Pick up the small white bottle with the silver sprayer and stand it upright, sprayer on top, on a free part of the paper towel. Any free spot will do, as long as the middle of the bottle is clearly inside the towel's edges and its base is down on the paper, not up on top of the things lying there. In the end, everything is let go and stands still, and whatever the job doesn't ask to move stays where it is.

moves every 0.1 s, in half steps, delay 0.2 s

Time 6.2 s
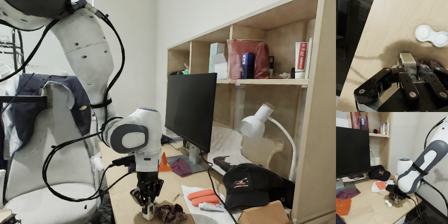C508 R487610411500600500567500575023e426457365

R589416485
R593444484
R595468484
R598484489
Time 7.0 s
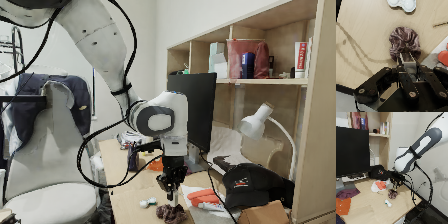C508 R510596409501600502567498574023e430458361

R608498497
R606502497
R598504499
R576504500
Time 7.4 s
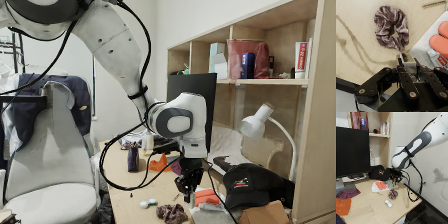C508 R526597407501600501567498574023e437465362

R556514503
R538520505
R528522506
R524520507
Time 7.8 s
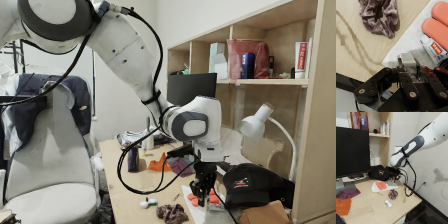C508 R535600407501600501567498575023e442471363

R522514505
R520508506
R517504504
R517502504
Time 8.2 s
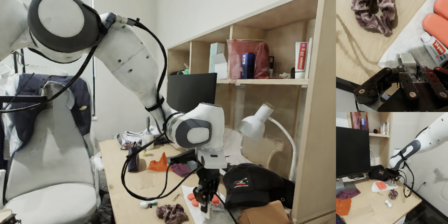C508 R537605407501600500567499575023e445476364

R515502505
R514500505
R512494505
R510490506
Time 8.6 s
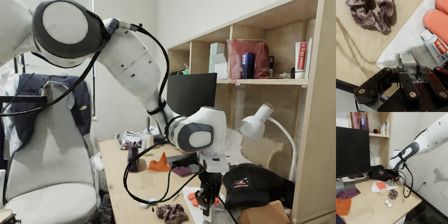C508 R539608406501600500566499575023e446479364

R508486506
R506484507
R506484507
R503486505
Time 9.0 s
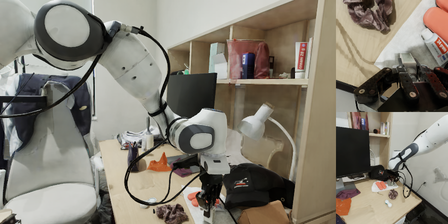C508 R539609406501600500566499575023e447480364

R503492503
hold
hold
hold
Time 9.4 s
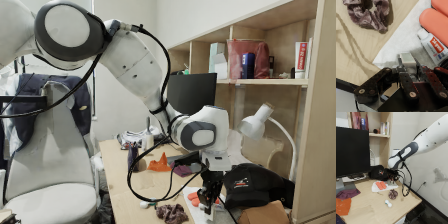C508 R540606408500600500566500575023e447480364

hold
hold
hold
hold
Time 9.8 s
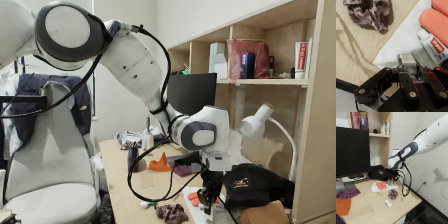C508 R540607407500600500566500575023e447480365

hold
R500504498
R500510498
R500514500
R500518500
R502518501
R502518501
R505518503
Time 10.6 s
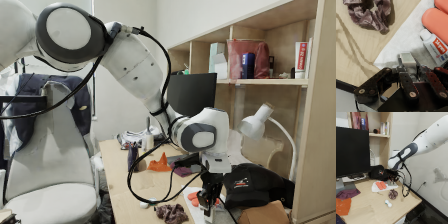C508 R539609407499600499566501575023e447481365

R505520503
R505524503
R500500500500500500490
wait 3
R498502499500500500530
R498502499500500500530
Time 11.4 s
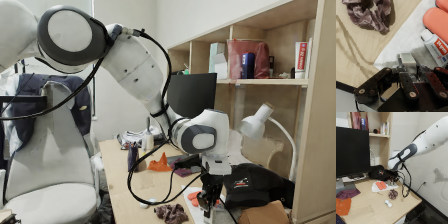C508 R539610407499600499566501575023e448482365

R498502499500500500529
R498502499500500500520
R498502499500500500510
R498500500
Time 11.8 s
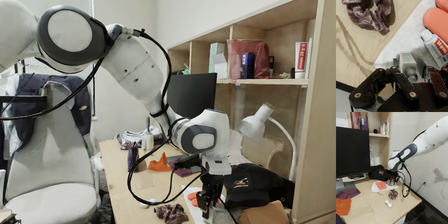C508 R539610407499600499566501575050e448482365

R500500500
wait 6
R500480500
R500458500
R498414499
R495372497
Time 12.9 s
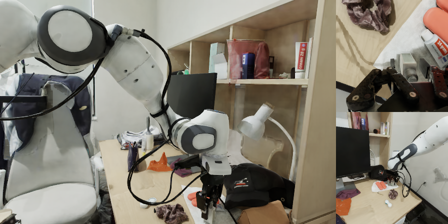C508 R539610407499600499566501575051e447481365

R479342489499500502537
R462332480499500502537
R458378479498500500533
R460430479496498501524
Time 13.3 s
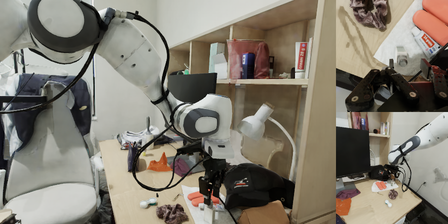C508 R541594408499600500567500575060e445475363

R465474482494498501515
R474498484494498501505
R480504486494498499500
R487498487
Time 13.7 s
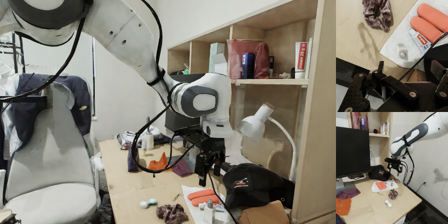C508 R538582407498600502567500574088e440466360

R491494490
R497490495
R500490498
R502494500
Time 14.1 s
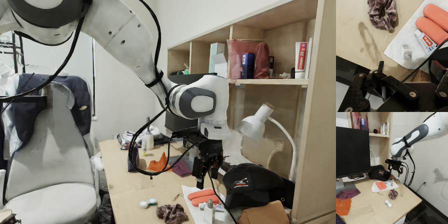C508 R536583405498600499566502575088e439466360

hold
hold
R502504501
R502504501
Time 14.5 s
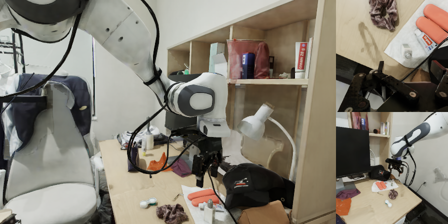C508 R536582405499600499565501576088e438465360

hold
hold
hold
hold
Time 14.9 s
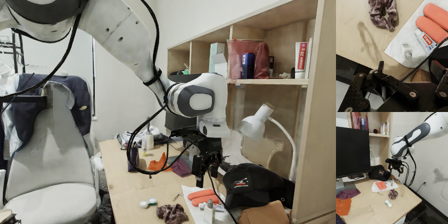C508 R536582405499600499566501575088e438465360

hold
hold
hold
hold
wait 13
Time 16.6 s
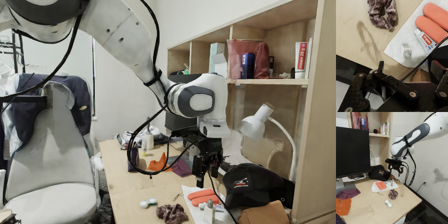C508 R536582405499600499566501575088e438465360

done
